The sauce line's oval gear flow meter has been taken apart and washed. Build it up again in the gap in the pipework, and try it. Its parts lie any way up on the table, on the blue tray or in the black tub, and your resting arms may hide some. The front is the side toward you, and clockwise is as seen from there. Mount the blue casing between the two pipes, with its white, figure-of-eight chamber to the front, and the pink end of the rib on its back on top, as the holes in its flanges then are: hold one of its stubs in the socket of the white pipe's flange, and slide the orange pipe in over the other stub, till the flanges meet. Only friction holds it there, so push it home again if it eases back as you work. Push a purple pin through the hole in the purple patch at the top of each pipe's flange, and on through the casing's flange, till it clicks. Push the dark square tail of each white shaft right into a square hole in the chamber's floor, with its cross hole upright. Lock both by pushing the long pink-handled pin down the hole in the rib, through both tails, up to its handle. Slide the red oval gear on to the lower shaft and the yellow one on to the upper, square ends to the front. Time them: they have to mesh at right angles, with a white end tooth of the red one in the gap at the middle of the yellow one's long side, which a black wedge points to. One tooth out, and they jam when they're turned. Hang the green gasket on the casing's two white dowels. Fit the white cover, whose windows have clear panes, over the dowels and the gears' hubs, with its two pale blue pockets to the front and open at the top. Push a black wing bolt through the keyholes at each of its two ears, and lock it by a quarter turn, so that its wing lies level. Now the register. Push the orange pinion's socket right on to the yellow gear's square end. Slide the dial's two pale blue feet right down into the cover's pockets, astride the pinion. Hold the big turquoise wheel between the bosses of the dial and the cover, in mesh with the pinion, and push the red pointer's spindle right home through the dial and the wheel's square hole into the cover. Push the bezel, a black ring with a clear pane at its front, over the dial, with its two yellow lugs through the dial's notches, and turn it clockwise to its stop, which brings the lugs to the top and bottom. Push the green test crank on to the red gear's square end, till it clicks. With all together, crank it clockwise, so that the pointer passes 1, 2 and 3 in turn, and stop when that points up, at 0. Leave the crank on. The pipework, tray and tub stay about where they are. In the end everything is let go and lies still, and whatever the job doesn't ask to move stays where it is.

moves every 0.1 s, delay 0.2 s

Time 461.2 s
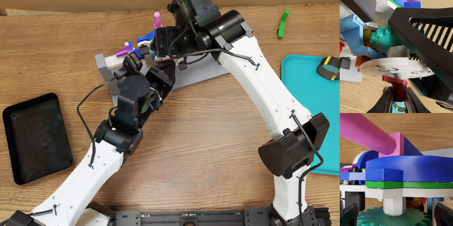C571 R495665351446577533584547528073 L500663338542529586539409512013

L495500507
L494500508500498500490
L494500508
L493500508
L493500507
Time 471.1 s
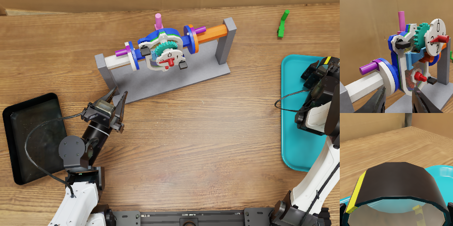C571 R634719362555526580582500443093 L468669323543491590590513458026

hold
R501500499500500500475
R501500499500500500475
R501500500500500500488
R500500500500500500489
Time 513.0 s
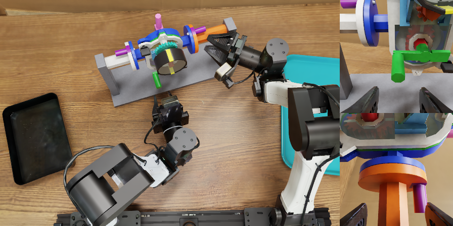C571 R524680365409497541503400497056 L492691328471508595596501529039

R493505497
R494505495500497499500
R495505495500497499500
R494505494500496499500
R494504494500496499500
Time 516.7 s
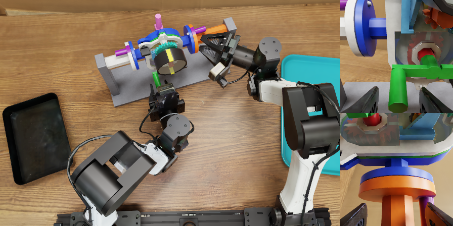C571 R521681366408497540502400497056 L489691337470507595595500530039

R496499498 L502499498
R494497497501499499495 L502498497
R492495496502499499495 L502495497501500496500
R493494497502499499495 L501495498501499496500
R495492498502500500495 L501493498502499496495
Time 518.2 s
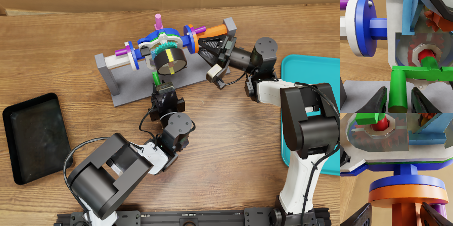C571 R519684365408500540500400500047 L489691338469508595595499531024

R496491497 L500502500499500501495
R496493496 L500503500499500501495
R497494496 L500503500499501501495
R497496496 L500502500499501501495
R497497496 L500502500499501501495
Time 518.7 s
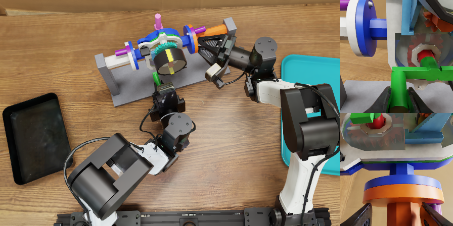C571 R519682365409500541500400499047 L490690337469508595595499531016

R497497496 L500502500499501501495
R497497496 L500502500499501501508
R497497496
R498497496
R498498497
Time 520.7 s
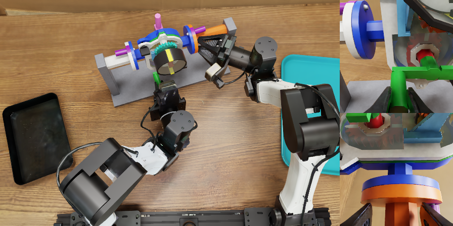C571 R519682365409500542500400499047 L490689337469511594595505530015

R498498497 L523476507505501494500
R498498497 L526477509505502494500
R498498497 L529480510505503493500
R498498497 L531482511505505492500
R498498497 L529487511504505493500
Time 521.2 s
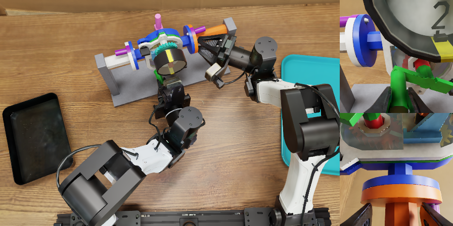C571 R519682365409500542500400499047 L492685337464510593593507535016

R498498497 L525495511503505494500
R498498497 L520501509502503496500
R498498497 L517504508501502497500
R498498497 L516505507501501497500
R498498497 L514506507
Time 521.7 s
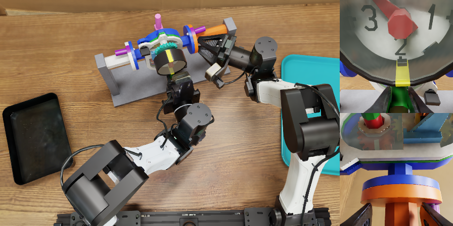C571 R519682365409500542500400499047 L499680340468508594595502532016

R498498497 L511505506
R498498497 L507505505
R498498497 L506505504
R498498497 L505504504
R498498497 L505504504
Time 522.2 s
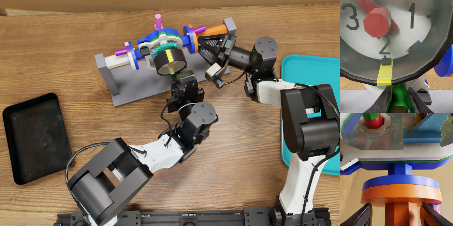C571 R519682365409500542500400499047 L502681340469508595595502531016

R498498497 L505504504
R498498497 L503504503
R498498497 L501503502
R498498497
R498498497
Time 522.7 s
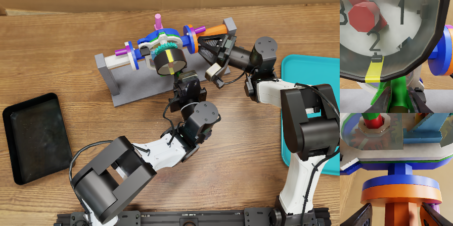C571 R519682365409500542500400499047 L504682341470508595595500530016

R498498497
R498498497
R498498497
R498498497
R498498497
R498498497
R498499497
R498498497
R498499497 L501501500
R498498497 L503503501
R498499497 L507507503
R498498497 L510510503
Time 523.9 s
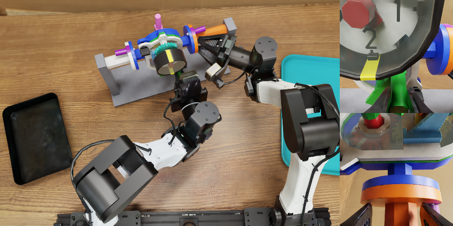C571 R519682365409500542500400499047 L505682341470508595595499530016

R498498497 L510514503
R498498497 L508515503
R498499497 L504517502
R498499497 L502517501
R498499497 L498517500
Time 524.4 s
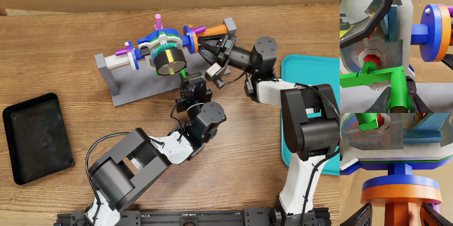C571 R519682365409500542500400499047 L508689343470509595595501530016

R498498497 L494517500
R498498497 L489518498
R498498497 L486521495
R498499497 L482521493497502503500
R498499497 L478517491497501503500
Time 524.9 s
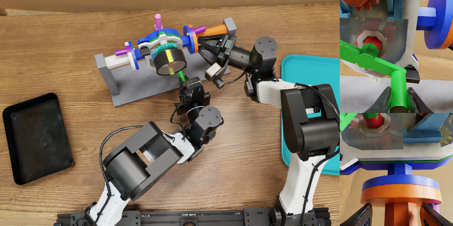C571 R519682365409500542500400499047 L507696343469507595595496532016

R498498497 L477511491498502503500
R498499497 L476507491498502503500
R498498497 L478500491498502503500
R498498497 L478495491497503504500
R498499497 L478489490497502504500
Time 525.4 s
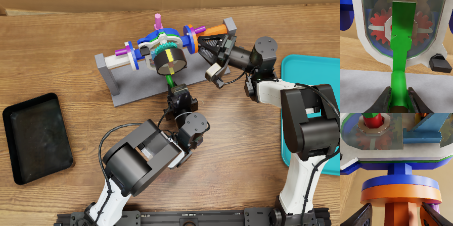C571 R519682365409500542500400499046 L498700341468507594594496532016

R498499497 L478484490498501503500
R498499497 L483479492
R498498497 L486475493
R498499497 L492471495
R498499497 L497468496
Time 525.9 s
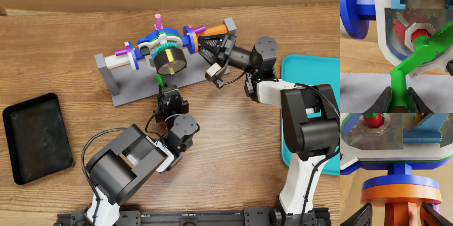C571 R519682365409500542500400499046 L492697338469509595595499531016

R498499497 L503466498
R498499497 L507464500503502498500
R498499497 L514464504504502497500
R498499497 L519463506505502496500
R498499497 L526465507505503495500
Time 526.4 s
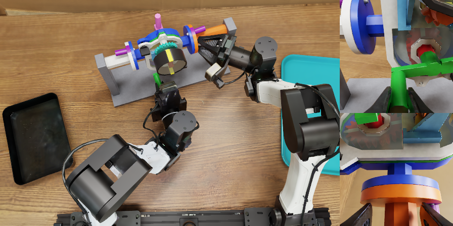C571 R519682365409500542500400499046 L490691337468511594595504532016

R498499497 L532464510506504493500
R498499497 L538466513507506491500
R498499497 L544470515508508490500
R498499497 L549479518507511489500
R498499497 L555486520506515489500
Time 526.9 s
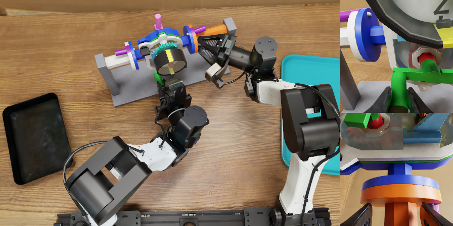C571 R519682365409500542500400499046 L491688337457510590590511542016

R498499497 L559492521505519488500
R498499497 L563499522505522488500
R498498497 L564506523504526488508
R498499497 L566514523502529489500
R498499497 L564522524499533492500
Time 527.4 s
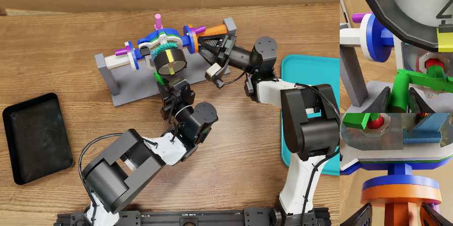C571 R519682365409500542500400499046 L491687337443504582582507556018

R498499497 L561529524497535494500
R498499497 L557534523496537496500
R498499497 L553540522494538498508
R498499497 L547543520492538501500
R498499497 L542544518491539503500
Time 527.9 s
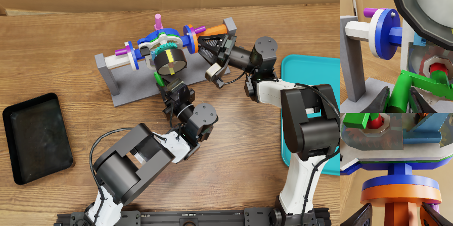C571 R519682365409500542500400499046 L491689337438502579578494562020

R498499497 L535532514493536501500
R498499497 L512509503498522497500
R498499497 L495501496498513499508
R498499497 L487495494499509500500
R498499497 L484483496501506498500
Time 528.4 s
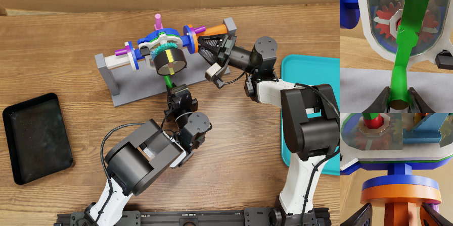C571 R519682365409500542500400499046 L498701340462507592593500538018

R498499497 L484474496502504498508
R498499497 L486469497502503498500
R498499497 L489466498502503499500
R498499497 L493464499502503498500
R498499497 L496462501502503498500
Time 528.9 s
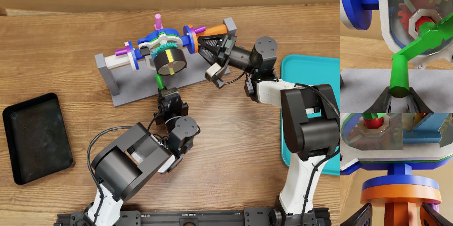C571 R519682365409500541500400499046 L491700337467510594594502533016

R498499497 L502460502503503497500
R498499497 L507459504504503496500
R498499497 L513460506505503495500
R498499497 L519460508506503494500
R498499497 L525460510506503493500
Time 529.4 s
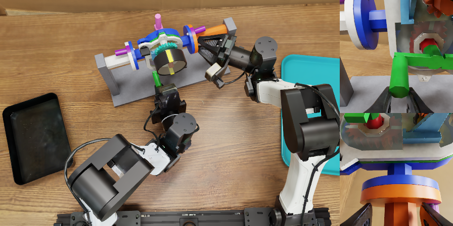C571 R519682365409500541500400499046 L490693336466511594594506533016

R498499497 L529460513507505492500
R498499497 L535465515507507491500
R498499497 L538473516505509492500
R498499497 L536487515503508495500
R498499497 L530499512501506497500
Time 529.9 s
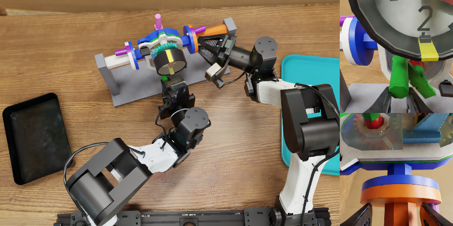C571 R519682365409500541500400499046 L496684338464508593593504536016

R498499497 L530505512501507497500
R498499497 L532508514500510496500
R498499497 L523509510500508497500
R498499497 L514507507501505497500
R498499497 L510505505501503498500
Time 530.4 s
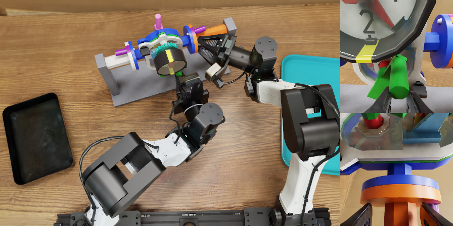C571 R519682365409500541500400499046 L505686341467508594594502533016

R498499497 L508504505501502498500
R498499497 L507503504
R498499497 L506502504
R498499497 L505502503
R498499497 L504500503
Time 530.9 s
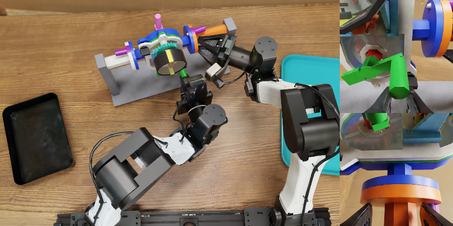C571 R519682365409500541500400499046 L508690342468509595595502531016

R498499497 L503497503
R498499497 L503495503
R498499497 L503494502501502498500
R498499497 L503494502501502498500
R498499497 L503494502501502498500
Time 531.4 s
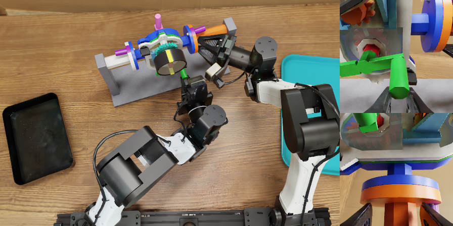C571 R519682365409500541500400499046 L509692342469509595595502531016

R498499497 L503494502501502498500
R498499497 L502494502
R498499497 L502494502
R498499497 L502494502
R498499497 L501494502
R498499497 L501494502
R498499497 L501495501
R498499497 L500494501
R498499497 L500495501
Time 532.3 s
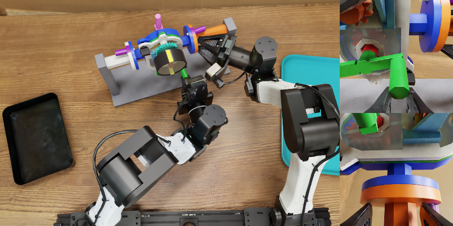C571 R519682365409500541500400499046 L509692343469509595595501531016

R498499497 L500495501
R498499497 L500497501
R498499497
R498499497
R498499497
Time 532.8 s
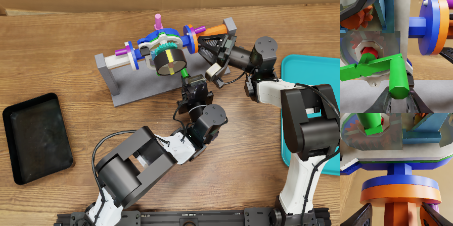C571 R519682365409500541500400499046 L509691343470508595595500530016

R498499497 L500499500500499500514
R498499497 L500499500500499500508
R498499497 L499501499
R498499497 L498505497
R498499497 L498506497
R498499497 L498505497
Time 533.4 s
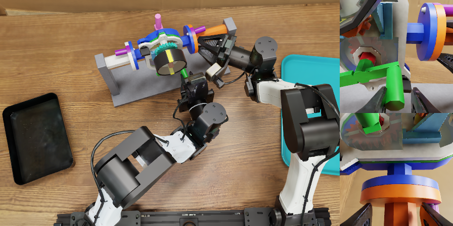C571 R519682365409500541500400499046 L510689344470508595595499530024

R498499497 L499505497
R498499497 L497504498
R498499497 L495502499
R498499497 L495500499
R498499497 L494498499
R498499497 L493496499
